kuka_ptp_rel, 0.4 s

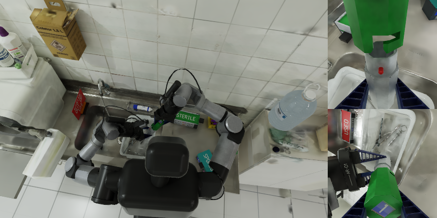R joints -100 -48 60 -89 -118 82 -36, 340 29 203, -12 45 -88, 18 -87 -47, 46. L joints -19 51 -5 -129 84 72 119, 327 79 97, 21 -76 -62, -96 -27 -1, 42. Camera -109 -14 1239, 47 1 -88, 5 -100 1

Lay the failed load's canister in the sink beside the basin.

R: PTP_REL {A1 -1.61, A2 2.01, A3 1.47, A4 0.07, A5 1.45, A6 0.47, A7 1.88}
R: GRIP(30.5)
L: PTP_REL {A1 0.02, A2 -0.01, A3 -0.04, A4 -0.05, A5 0.01, A6 0.01, A7 0.06}
L: GRIP(28.3)
